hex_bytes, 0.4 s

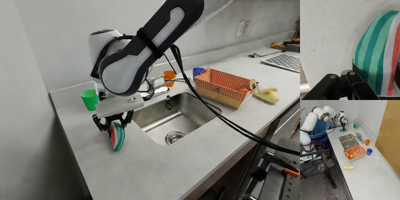R -127 405 456, 0 100 0, -91 0 -42, 46. Camera 431, 0 51 86, 100 1 0

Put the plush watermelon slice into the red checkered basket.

7F85BA4017F480A876EDD
